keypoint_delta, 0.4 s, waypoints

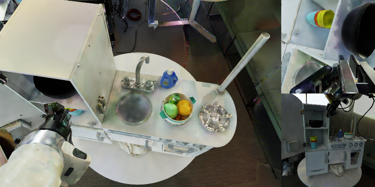R -212 486 175, -15 72 68, -15 -70 70, 17. Camera 1210, 0 89 45, 100 0 0

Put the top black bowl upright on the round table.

R455532570497495507498500500
